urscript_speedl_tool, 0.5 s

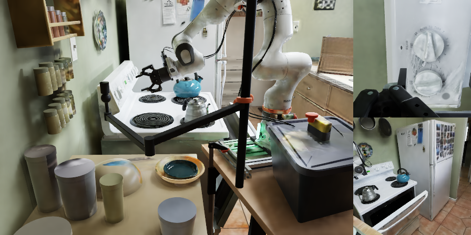R -191 334 1403, -94 34 -1, 34 94 1, 70. Camera 559, 0 35 94, 100 0 0

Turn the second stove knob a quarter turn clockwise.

halt
